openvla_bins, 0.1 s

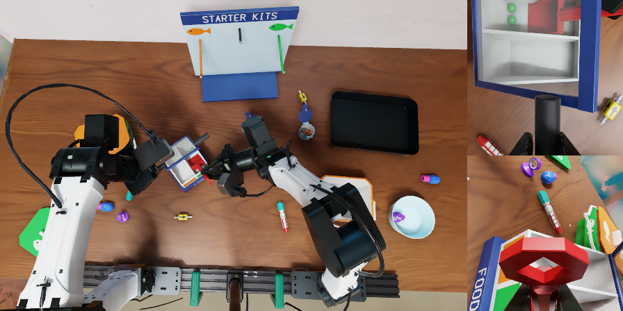R -74 48 784, -92 29 27, -40 -70 -59, 13. L -198 39 714, 32 9 94, 60 75 -28, 13. Camera 874, 0 -25 -97

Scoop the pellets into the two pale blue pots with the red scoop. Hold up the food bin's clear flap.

127 127 129 128 128 128 0 128 128 128 128 128 128 22
